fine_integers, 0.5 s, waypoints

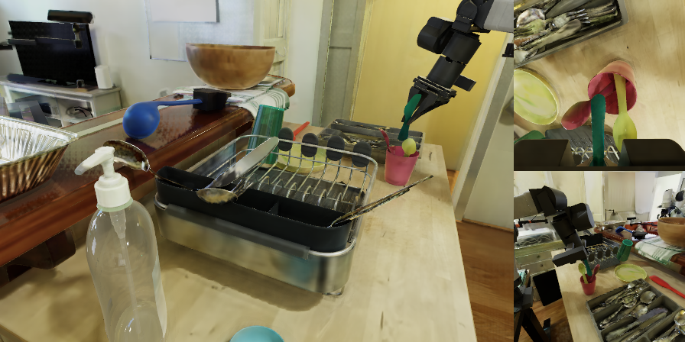R 358 -173 177, 32 4 -94, -87 40 -28, 10. Camera 382 619 380, 37 -82 -44, -91 -42 2
35770,-17331,17685,-15613,23667,-2121,989

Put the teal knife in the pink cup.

34666,-16576,18498,-13892,23996,-942,0
